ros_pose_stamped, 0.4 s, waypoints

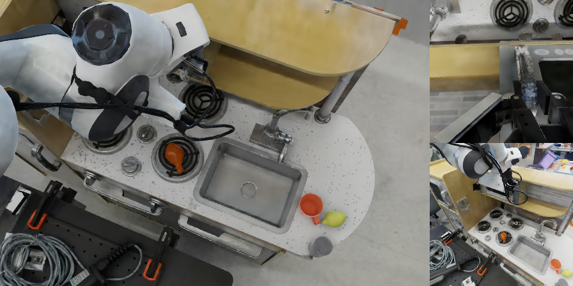R 649 -28 359, 45 1 -89, -2 100 0, 23. Camera 286 -261 1081, 31 14 -94, 42 -91 0
pose: {position: {x: 0.6487, y: -0.0277, z: 0.3593}, orientation: {x: -0.008, y: 0.973, z: 0.001, w: 0.232}}
gripper: {position: 0.0233}

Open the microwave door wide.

pose: {position: {x: 0.5774, y: -0.0106, z: 0.3596}, orientation: {x: 0.113, y: 0.977, z: -0.019, w: 0.181}}
gripper: {position: 0.0002}
